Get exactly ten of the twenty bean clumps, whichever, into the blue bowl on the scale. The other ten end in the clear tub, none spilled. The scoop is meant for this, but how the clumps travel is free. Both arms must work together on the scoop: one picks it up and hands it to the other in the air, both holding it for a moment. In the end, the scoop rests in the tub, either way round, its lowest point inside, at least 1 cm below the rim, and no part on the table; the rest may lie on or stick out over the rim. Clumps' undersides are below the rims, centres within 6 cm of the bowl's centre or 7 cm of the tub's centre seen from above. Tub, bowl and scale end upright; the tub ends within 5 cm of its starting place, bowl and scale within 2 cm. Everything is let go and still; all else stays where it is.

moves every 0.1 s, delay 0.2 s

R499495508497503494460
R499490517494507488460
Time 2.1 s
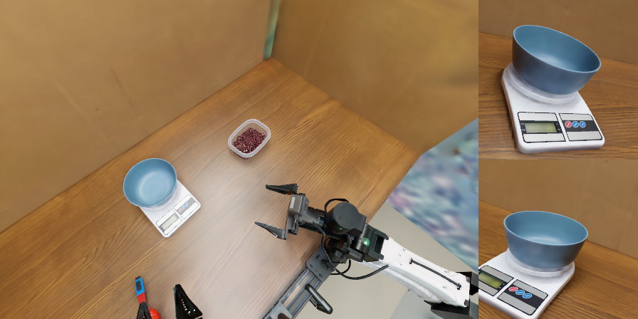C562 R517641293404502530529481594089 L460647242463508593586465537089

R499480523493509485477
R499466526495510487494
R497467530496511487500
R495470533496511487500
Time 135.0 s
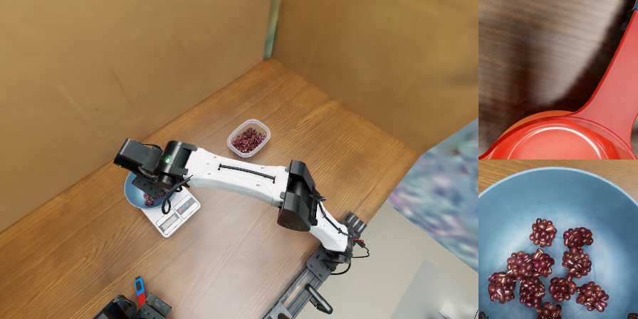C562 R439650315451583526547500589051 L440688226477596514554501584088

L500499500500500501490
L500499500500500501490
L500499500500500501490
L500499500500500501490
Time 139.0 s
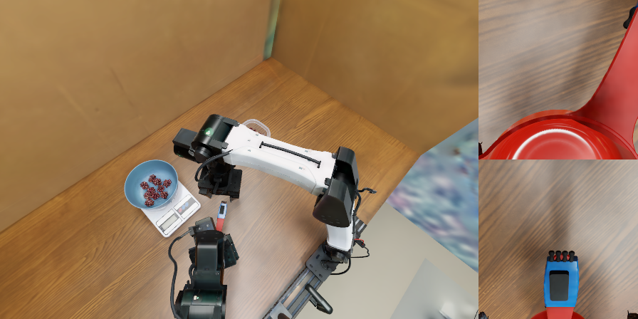C562 R492652301498598481599499486051 L488669274498583556594482530063

R504496500496504501500 L503490511503500501500
R503496500497503501500 L502489511503500501500
R503496501497503501500 L502489510503500501500
R502496501498502501500 L502489510503500501500
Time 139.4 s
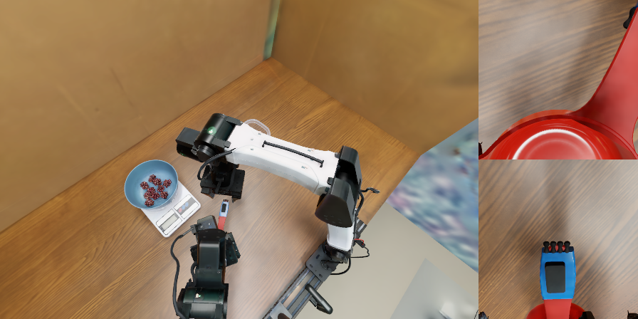C562 R493652300498598479599498484051 L489669275499583556594482529063

R502496501498502501500 L502490509503500501500
R502496501498502501500 L502489509503500501500
R502496501498502501500 L501490509503500501500
R502496501498502501500 L501490509503500501500
R502497501498502501500 L501490509503500501500
R501497500 L501490509503500501500
R501498500 L501490509503500501500
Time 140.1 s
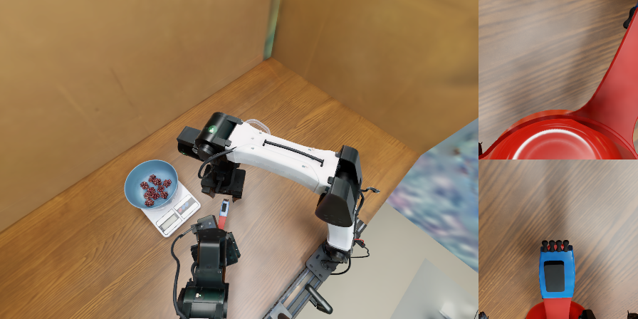C562 R493651300498598478598498483051 L489669275499583556594482529063

L501491508
L501495505
L500498502
hold
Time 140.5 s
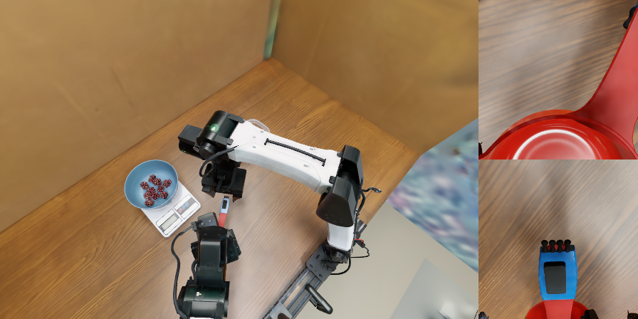C562 R494651301497597477598499482051 L489667277498581558594481529063

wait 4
R500510497
R499518496
R498522495
R498520494
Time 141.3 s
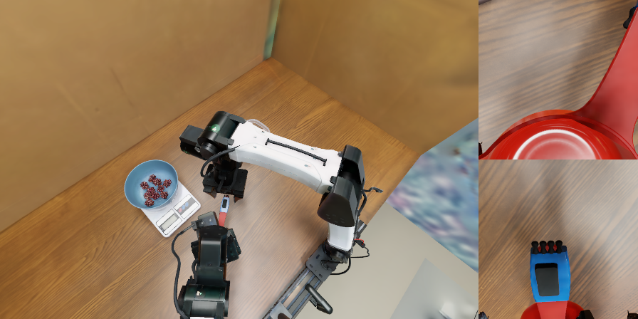C562 R495653300497597477598499481051 L489667278498581559594482529063

R498515495
R498509495
R496507495
R496508494
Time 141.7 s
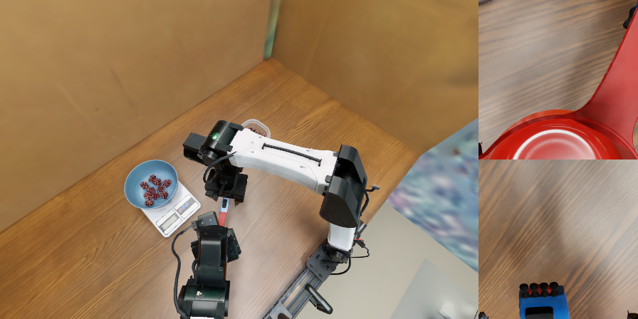C562 R495658300498597476598497480051 L489667278498581559594482529063

R496509494
R496510493
R496510493
R496507493
